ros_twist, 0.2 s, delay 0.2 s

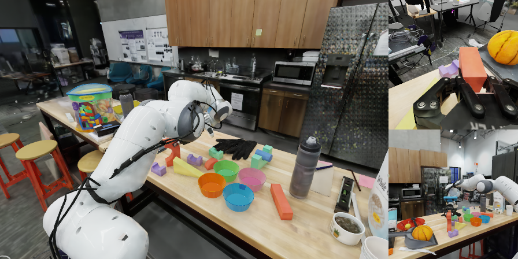R 560 182 125, -67 61 -42, 67 74 -1, 35. Camera -128 -323 611, 78 44 -44, 47 -88 -4

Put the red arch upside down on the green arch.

twist: {linear: {x: 0.010, y: -0.034, z: 0.210}, angular: {x: -0.11, y: -0.14, z: 0.03}}
gripper: {position: 0.001}
